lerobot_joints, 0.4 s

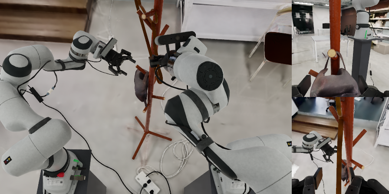R joints 11 -56 37 -144 21 137 21, 306 -37 1574, 65 27 -71, 29 -95 -10, 55. L joints -139 -84 120 -91 -7 111 118, 516 93 1146, -48 -86 -17, -88 48 1, 89. Camera -234 25 2353, 43 -1 -90, 2 -100 2
{"right_j1.pos": 10.7, "right_j2.pos": -55.8, "right_j3.pos": 37.2, "right_j4.pos": -143.6, "right_j5.pos": 21.4, "right_j6.pos": 137.1, "right_j7.pos": 20.5, "right_grip.pos": 62, "left_j1.pos": -139.3, "left_j2.pos": -83.6, "left_j3.pos": 120.3, "left_j4.pos": -91.4, "left_j5.pos": -6.7, "left_j6.pos": 111.4, "left_j7.pos": 118.2, "left_grip.pos": 100}

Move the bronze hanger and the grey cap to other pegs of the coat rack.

{"right_j1.pos": 6.7, "right_j2.pos": -47.4, "right_j3.pos": 41.7, "right_j4.pos": -145.3, "right_j5.pos": 21.8, "right_j6.pos": 147.5, "right_j7.pos": 19.4, "right_grip.pos": 62, "left_j1.pos": -142.7, "left_j2.pos": -83.6, "left_j3.pos": 120.9, "left_j4.pos": -95.6, "left_j5.pos": -9.4, "left_j6.pos": 118.7, "left_j7.pos": 119.8, "left_grip.pos": 100}
